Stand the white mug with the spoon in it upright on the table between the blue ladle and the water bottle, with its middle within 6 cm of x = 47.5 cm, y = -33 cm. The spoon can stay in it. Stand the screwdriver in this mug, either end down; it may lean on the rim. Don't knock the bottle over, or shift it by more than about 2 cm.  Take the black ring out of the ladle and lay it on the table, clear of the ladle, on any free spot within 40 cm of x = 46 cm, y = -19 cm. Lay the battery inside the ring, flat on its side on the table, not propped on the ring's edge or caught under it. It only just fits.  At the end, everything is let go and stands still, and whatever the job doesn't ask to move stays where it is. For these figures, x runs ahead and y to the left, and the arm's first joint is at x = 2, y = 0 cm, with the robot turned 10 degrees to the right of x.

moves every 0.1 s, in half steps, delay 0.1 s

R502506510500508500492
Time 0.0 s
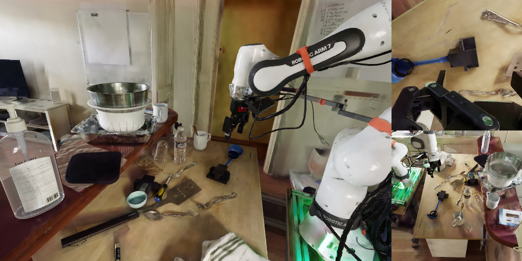C522 R540582424499599510433507426084e636483351

R507512521498514500492
R514524546498532502494
R519534567497548503500
R523548595497566505500
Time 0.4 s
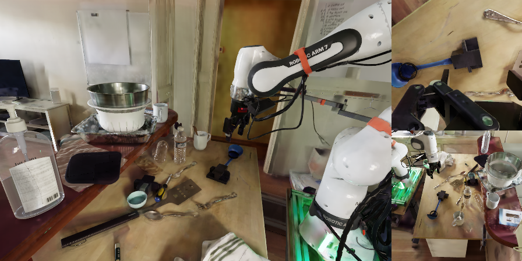C522 R543584428500600509424506435076e633482353

R525558613495578503500
R526564625495584503500
R525566632493588504500
R524568634493590504500
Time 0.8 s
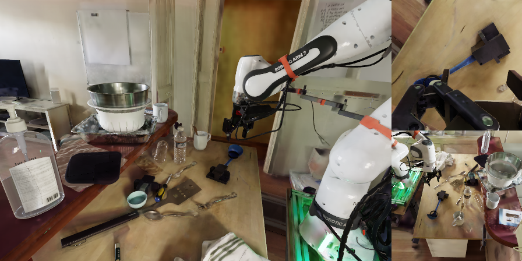C522 R549593444501600507405503470076e623480359

R522568634493592504500
R520568633493590506500
R519568631493590506500
R517568621493584506500
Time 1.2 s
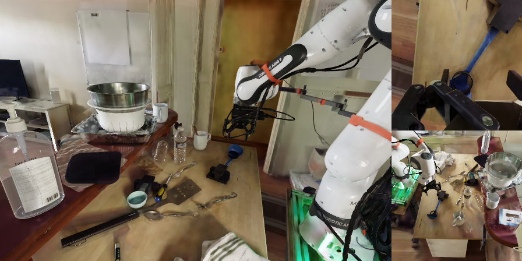C522 R554603462501600503401501515076e612479373

R515566613495578503500
R508566592497556503500
R503564575498538502500
R497556550498522502500
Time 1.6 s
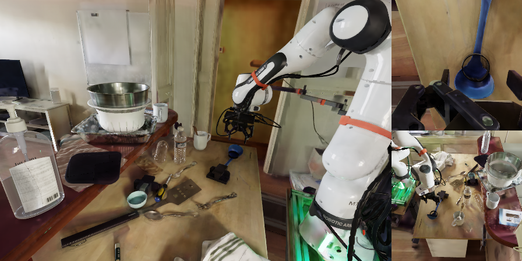C522 R558612476501600500411501545076e604482386

R495546532500512502500
R492526520500508502500
R493512514500506502500
R494500512500506502500
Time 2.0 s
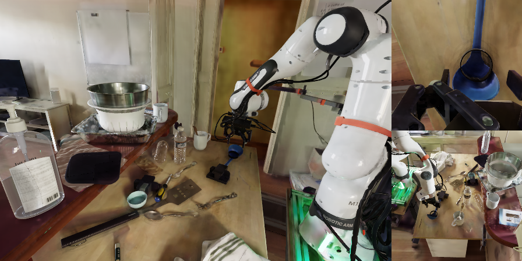C522 R558618478501600499412502548076e601484392

R494498512
R496498509
R495498507
R497500507
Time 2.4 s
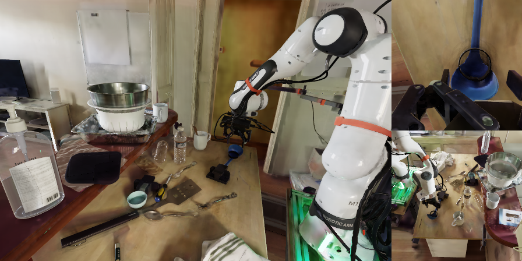C522 R557618479501600500413501549076e600484392

R499500504
hold
hold
hold
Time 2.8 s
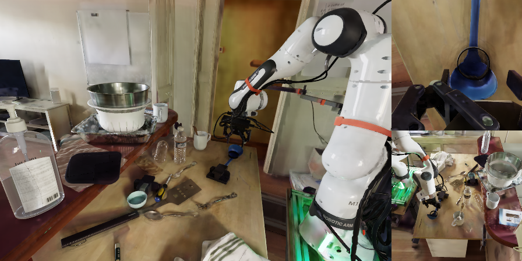C522 R557618480500600499413501550076e600485393

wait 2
R498514502
R498526502
R499550504
R499570506
R499574504
R500572502
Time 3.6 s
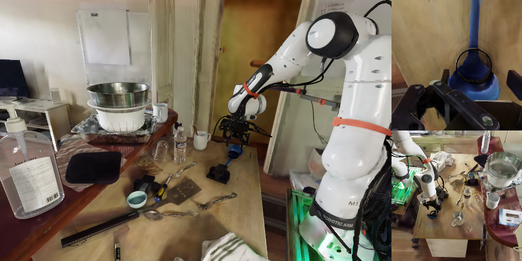C522 R557626480500600500414501551076e597487397

R498556500
R498540500
R496522501
R494508501
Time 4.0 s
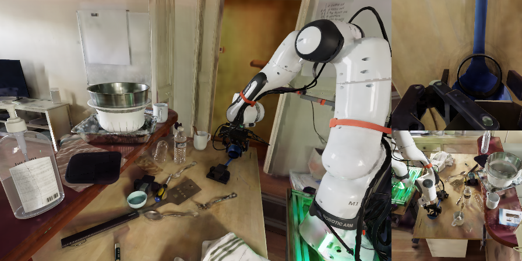C522 R558634481501600499415501552076e594490401

R494500499500494502500
R496498499500494502500
R495498497500494502500
R495498497500494502500
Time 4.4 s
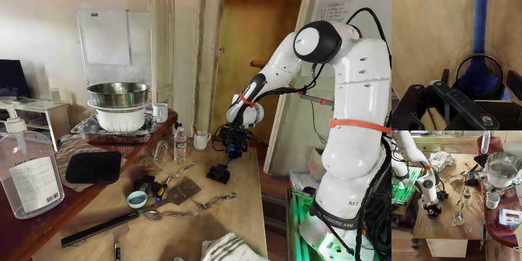C522 R558634481501600500414501552076e594490402

R497500497
R497500497
hold
hold
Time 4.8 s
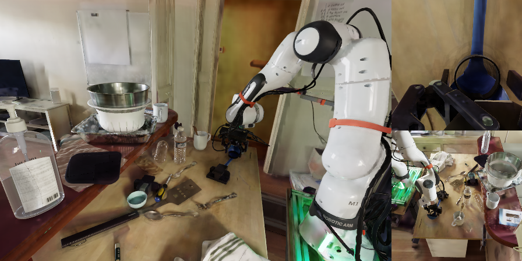C522 R557634481500600500413500550076e594490402

hold
R503500497
R503500497
hold
hold
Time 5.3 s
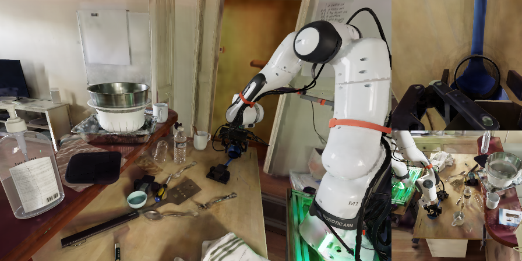C522 R557634481500600500413500550076e594490402

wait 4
R500496500500500500460
R500496500500500500460
R500496500500500500460
R500496500500500500460
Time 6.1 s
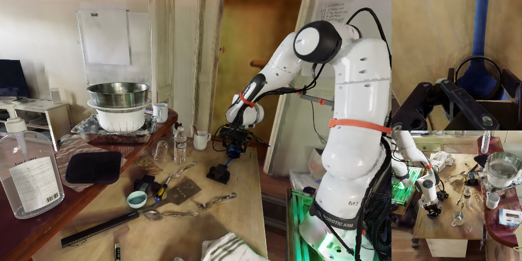C522 R557634481500600500413500550060e594490402

R500498500500500500460
R500498500500500500460
R502498498500500500460
R502500498
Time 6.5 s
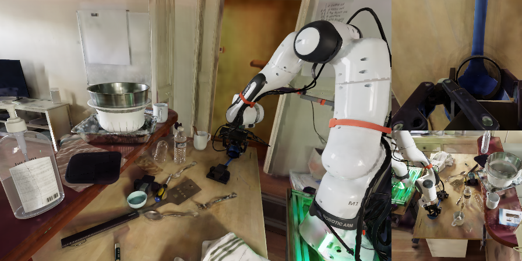C522 R557634481500600500413500550060e595489401

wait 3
R500484500
R500466500
R499430496
R499400486
R488394458498494498490
R479400433497488497490
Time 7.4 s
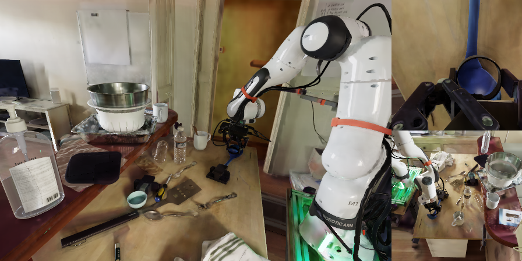C522 R556623480498600501413498549060e598486395

R461434388499478496490
R447464356499468494490
R440486335499464494490
R441496327501460494490
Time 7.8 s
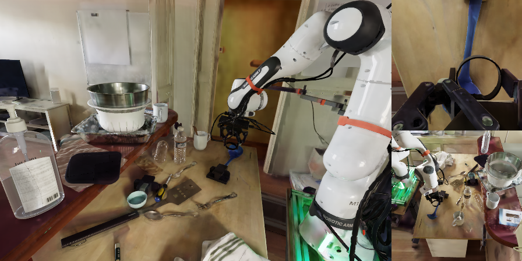C522 R547615463498600499407498536060e603482383

R442496331501460496490
R440494335503460497490
R437492340505460497490
R436492342506462499490
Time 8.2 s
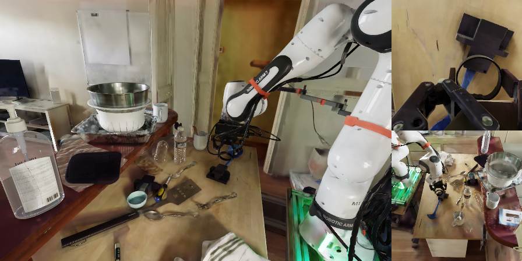C522 R537615436500600498401501514060e607480373

R439504358504466501490
R442516371502468502490
R454550406502480502490
R464578432500490502490
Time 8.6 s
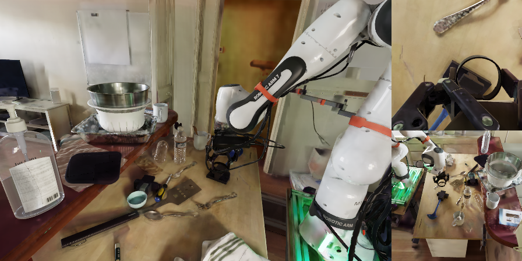C522 R529617417501600500400501496060e608479368

R475596463
R482604484
R483588496
R482572500
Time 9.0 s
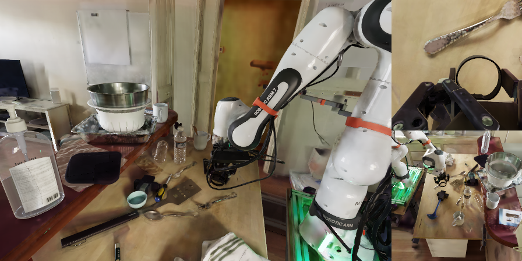C522 R527630410500600499400500492060e601480373

R482554504
R483542508
R482528510
R482518512
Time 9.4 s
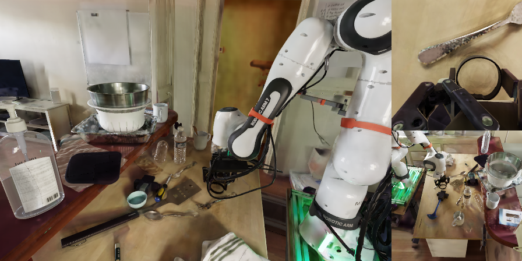C522 R527636409500600499400500492060e595482377

R482512512
R482508512
R482508512
R484508510
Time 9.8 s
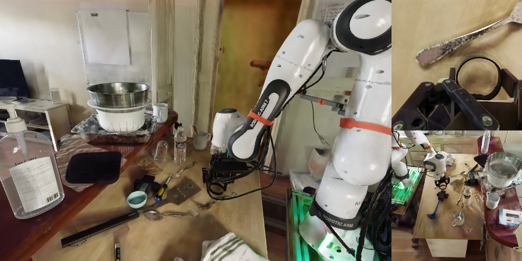C522 R527636410500600500400500493060e593483378

R489508505
R492506502
R497502497
R499500496
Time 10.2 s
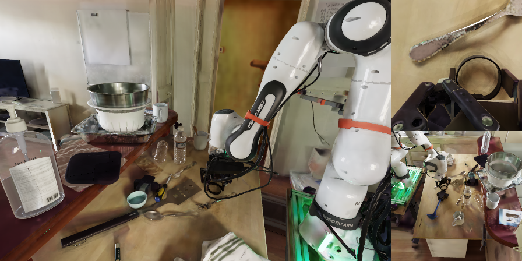C522 R525638411500600499400500494060e592483380

R501498496
R502496498
R502496500
R502496500
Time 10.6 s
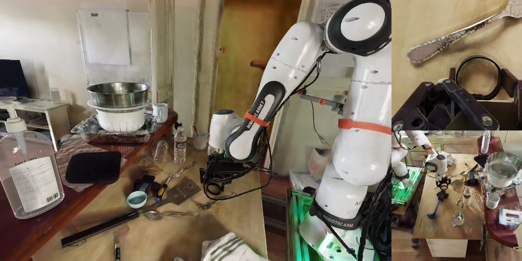C522 R525638411500600499400500493060e591484380

R502496500
R502496500
R502496500
R502496500
R502496500502500500514
R502496500500500500513
R504498499500500500513
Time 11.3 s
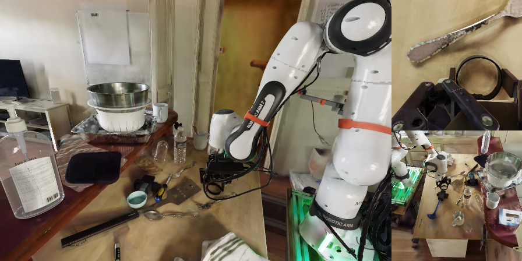C522 R525638411500600500400500493063e591483380

R504498499500500500507
R506500499
R505500497
R505500497
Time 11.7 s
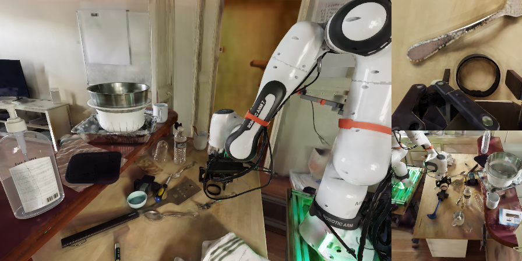C522 R525637411500600500400500493073e592483380

hold
hold
hold
hold
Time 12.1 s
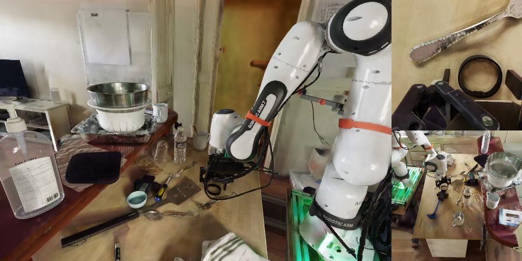C522 R525637411500600500400500493073e592483379

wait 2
R498486500
R498472500
R495438495
R493410489
R475402469
R454404451500494498500
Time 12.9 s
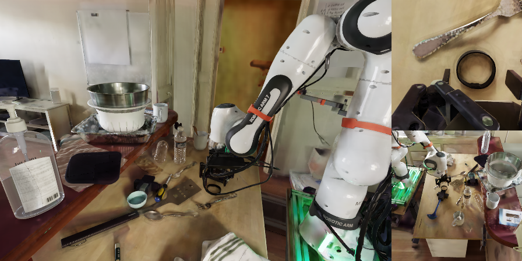C522 R524628410500600501400500495073e598481374

R423434423498488498500
R400462401498486498500
R380486387497486497500
R371502381495488495500
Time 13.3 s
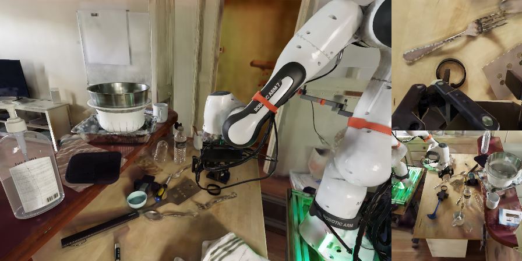C522 R512618397498600502401498487073e601480369

R363510383495488495500
R358516386496486493500
R356520389496486493500
R354520389496486493500
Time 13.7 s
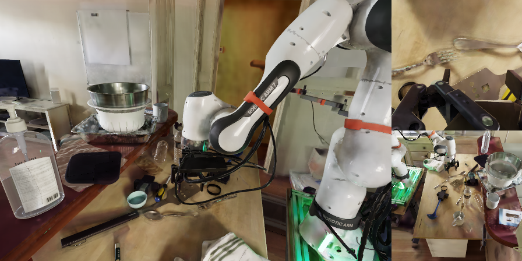C522 R494617378497600501402498479073e591483370

R352522388496486493500
R352522388498486492500
R352522388499488494500
R352522388499488494500
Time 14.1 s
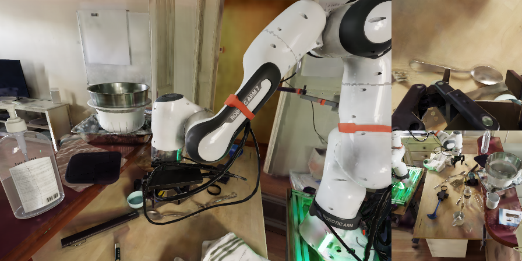C522 R475617360497600501405498470073e577488371

R360524398499490494500
R369526409498490492500
R388536429499494494500
R403546444499496494500
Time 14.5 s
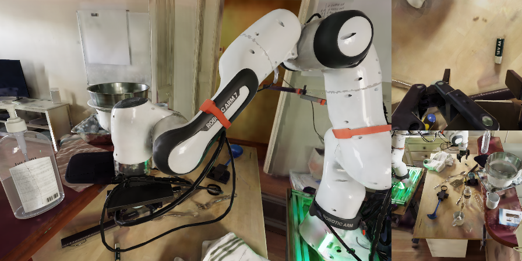C522 R460617346498600500407498464073e565496370

R432552470
R453554490
R470544503
R477532509
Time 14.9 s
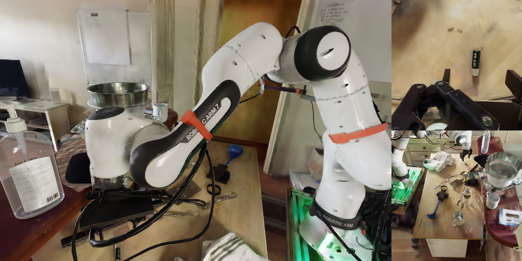C522 R452622339499600499407498462073e557503369

R484520510
R486516509
R488514511
R490516510
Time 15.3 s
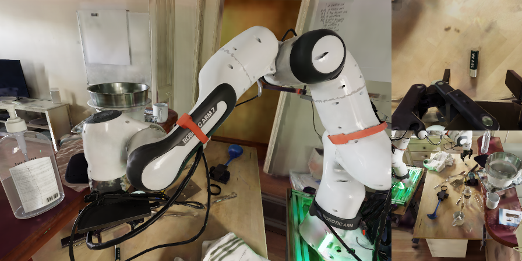C522 R451623339499600499407499462073e555505369

R490516508
R493514504
R494508501
hold
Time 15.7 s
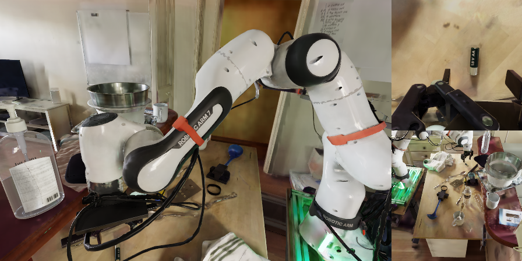C522 R450625340500600500407500463073e554506369

hold
R502496500
R502496502
R504498501
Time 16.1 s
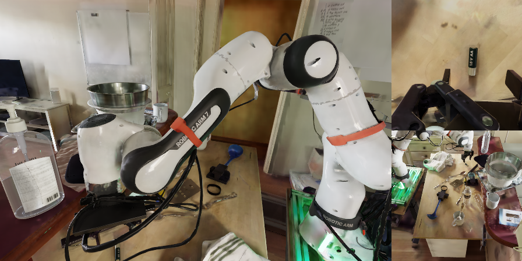C522 R449625340500600500407500463073e553507369

R504498501
R504498501
R504498501
R504498501
R504498501
R504510499500500500460
R504522499500500500460
R503542497500500500462
R501558496500500500472
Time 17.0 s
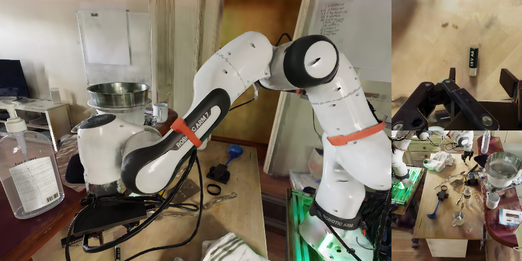C522 R450626340501600500407501463051e553508369

R497562495498500502481
R492558494499500504490
R490548494
R490538494
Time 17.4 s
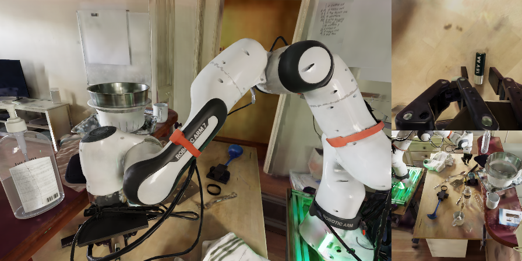C522 R451634340502600501407502463032e551510369

R490526494
R490516494
R490512494
R490510494
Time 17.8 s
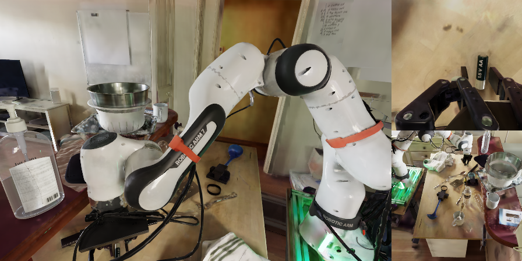C522 R451636340502600501407502463032e550511369

R490510494
R490510494
R493510495
R495508497
R498504498
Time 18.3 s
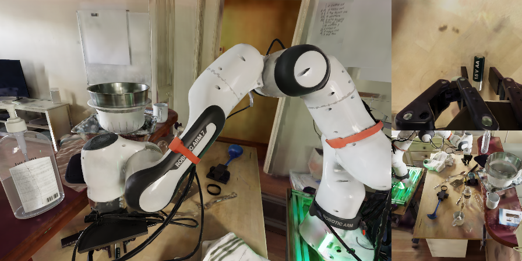C522 R450637340500600500407500463032e549512369

hold
hold
hold
hold
R502498500500500498468
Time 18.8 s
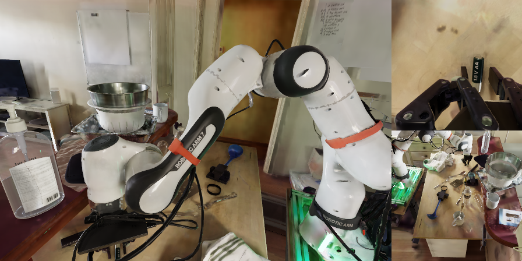C522 R450637339500600500407500463032e549512369

R502498500500500500468
R502498500500500500471
R502498500500500498480
R502498500500500498487
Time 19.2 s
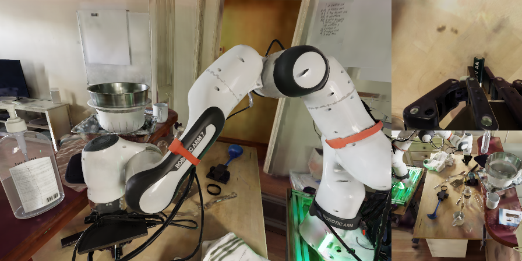C522 R450637339500600500407500463013e549512369

R502498500500500498487
R502498500500500498487
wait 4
R502482500
R502466500
R507432505
R512402510
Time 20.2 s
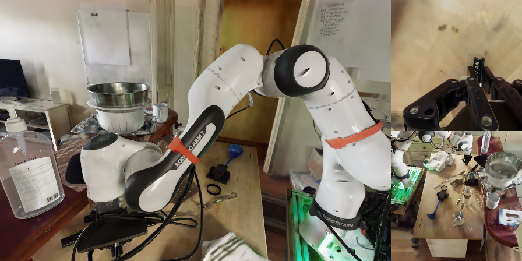C522 R449635340500600501407501464013e551510369

R538400532500492502490
R564410555501484504490
R604444587504472507490
R633472609506462509490
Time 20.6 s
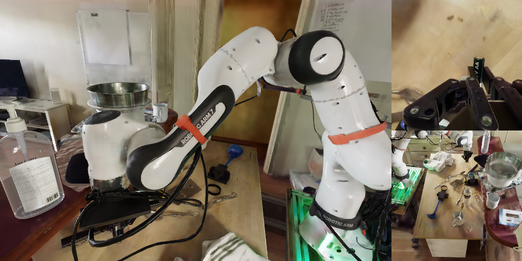C522 R453621346499600503409500459013e559502370

R648490621507458511490
R657494625509454512490
R659494624510454516490
R659490622512452518490
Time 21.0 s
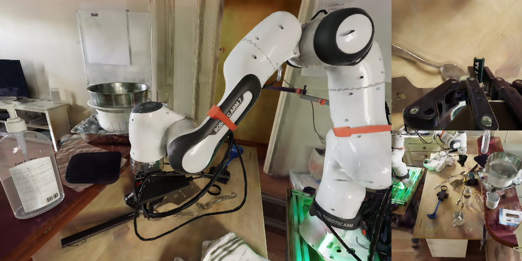C522 R472621365494600506419499441013e574491373

R656488621512452518490
R654486621514452517490
R650484622514452517490
R648482622514452517490
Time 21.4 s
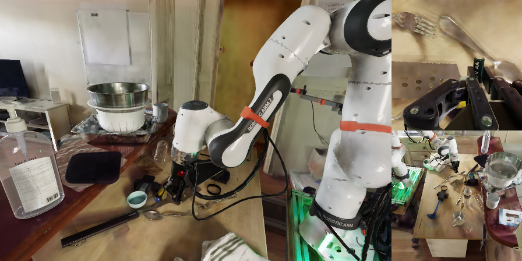C522 R493622384486599509435498424013e590483372

R644482619514452517490
R639482618515454519490
R626492605514456517490
R611502592512460518490
